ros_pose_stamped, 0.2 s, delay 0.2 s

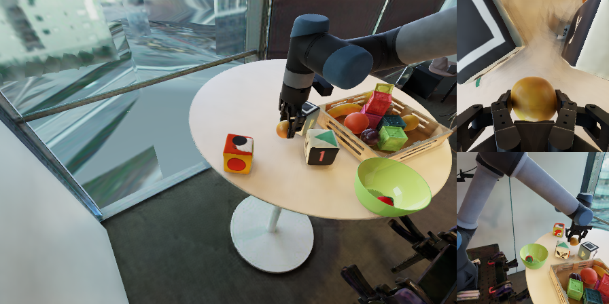R 663 8 58, -1 0 -100, -92 39 1, 53. Camera 320 451 501, 58 -38 -72, -55 -84 0
pose: {position: {x: 0.6630, y: 0.0076, z: 0.0581}, orientation: {x: 0.554, y: -0.832, z: -0.002, w: 0.005}}
gripper: {position: 0.0534}

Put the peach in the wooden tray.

pose: {position: {x: 0.6649, y: 0.0076, z: 0.0897}, orientation: {x: 0.555, y: -0.832, z: 0.002, w: 0.002}}
gripper: {position: 0.0135}
